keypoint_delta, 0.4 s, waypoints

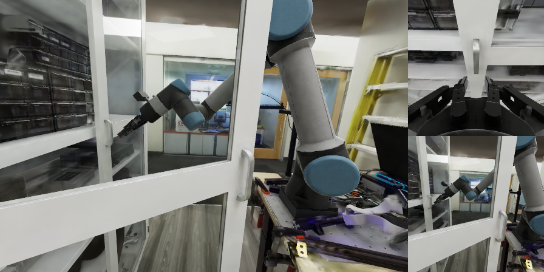R -304 135 633, -76 65 -4, -5 0 100, 36. Camera 121, 1 20 98, 100 -6 0

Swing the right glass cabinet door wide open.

R462501498499500511501500488
